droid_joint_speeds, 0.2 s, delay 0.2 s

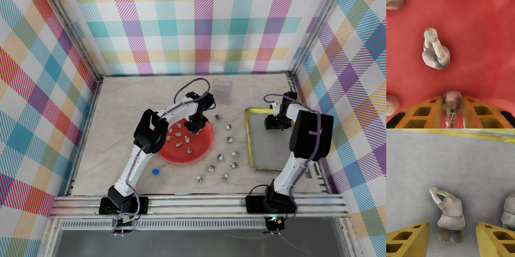R joints -14 108 65 -31 -5 -16, 378 -390 23, 27 1 -96, 4 -100 0, 42. L joints -41 139 117 -68 0 -83, 357 -1 20, -1 1 -100, 67 -74 -1, 17. Camera -168 -3 946, 50 2 -86, -1 -100 -2

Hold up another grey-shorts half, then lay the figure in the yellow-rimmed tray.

[0.67, -0.77, -0.71, 0.05, 0.16, 0.88, 0.46, 0.00, -0.04, 0.01, -0.01, 0.00, 0.00, 1.00]
